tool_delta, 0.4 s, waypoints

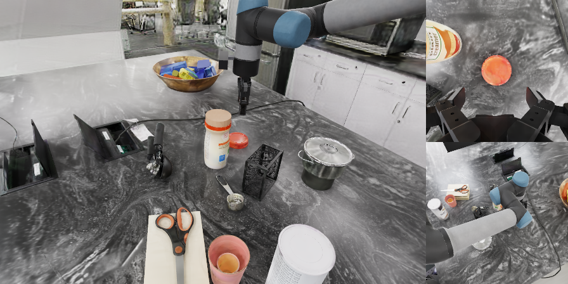R 105 364 717, 1 100 -1, 6 1 100, 85. Camera 504, 2 58 82, 100 -4 0

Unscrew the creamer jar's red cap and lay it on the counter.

R501500495499501500501
